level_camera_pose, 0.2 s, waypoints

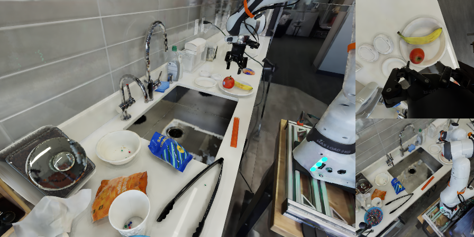R 362 387 1017, 2 100 -1, 52 -2 -86, 88. Camera 677, 3 60 80, 100 -6 0
R591597504502600499552498414088

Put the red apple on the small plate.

R590597508500600500553500415088
